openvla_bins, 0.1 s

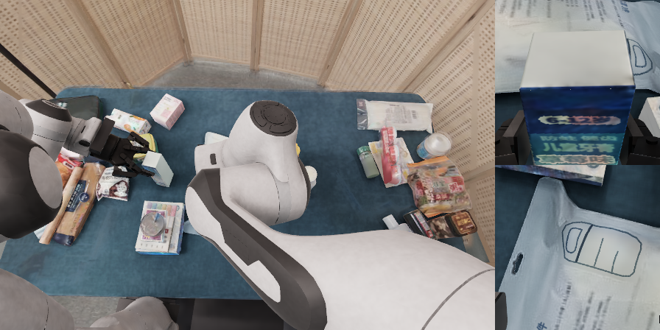R -62 60 655, -30 39 87, -15 -92 36, 85. L -280 -2 778, 82 38 43, -20 89 -41, 47. Camera 843, 1 -36 -93

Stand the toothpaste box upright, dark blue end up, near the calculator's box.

128 128 128 128 128 128 255 128 128 128 128 128 128 255
